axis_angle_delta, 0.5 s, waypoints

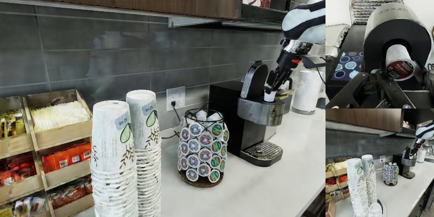R 591 -290 342, 32 1 -95, -2 100 1, 47. Camera 179 529 528, 80 -52 -31, -55 -84 -1

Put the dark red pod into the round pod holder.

position: 0.0 0.1 -2.3; rotation: -0.26 -0.97 -0.05 1.2; gripper: 3.7
